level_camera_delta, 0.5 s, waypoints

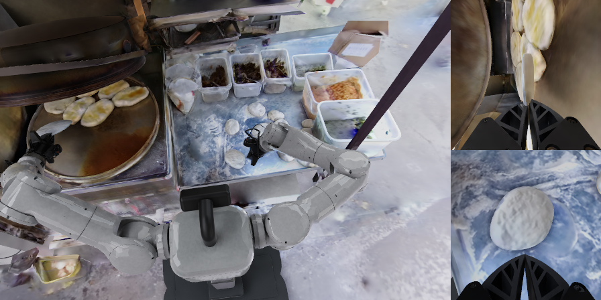R 86 1130 611, -40 91 12, 28 0 96, 0. L -736 908 607, -14 36 92, 7 93 -36, 4. Camera 1180, -2 87 50, 100 3 0

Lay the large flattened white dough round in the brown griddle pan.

R500500500500500500500 L481511476495500501496
